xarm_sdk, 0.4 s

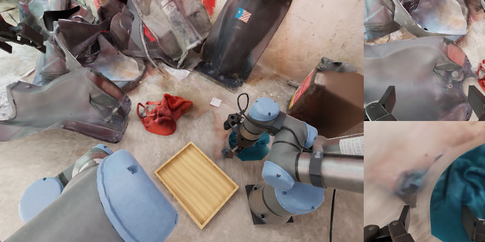R 210 -274 21, 0 0 -100, 60 -80 -1, 65. L 366 405 425, 46 0 -89, -2 -100 0, 87. Camera -109 0 755, 55 -5 -83, -5 -100 2
right.set_servo_cartesian([210.0, -273.8, 21.3, -179.6, 0.0, 37.2])
right.set_gripper_position(630)
left.set_servo_cartesian([365.8, 404.9, 424.8, -179.8, -27.1, -0.9])
left.set_gripper_position(847)

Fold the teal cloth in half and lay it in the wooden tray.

right.set_servo_cartesian([209.6, -275.0, 19.8, -179.7, 0.1, 37.2])
right.set_gripper_position(593)
